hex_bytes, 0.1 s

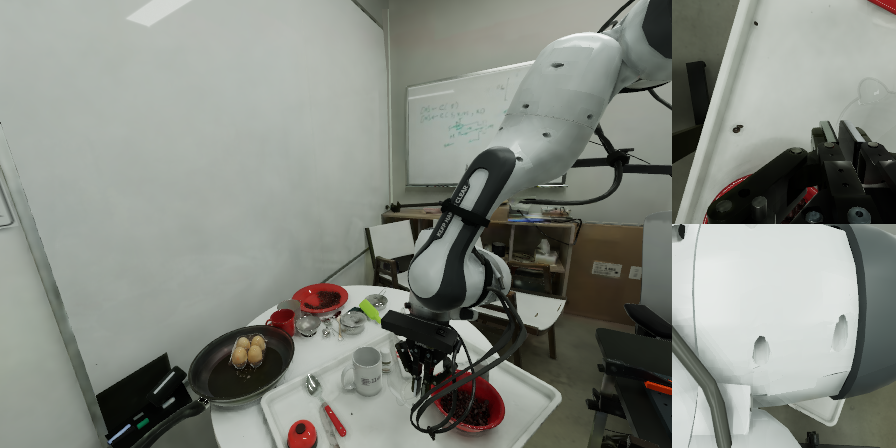R 148 487 459, -15 97 -20, -77 1 64, 7. Camera 640, -2 24 97, 100 6 0

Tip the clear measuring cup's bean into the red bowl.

7857A87F981571C835FFF
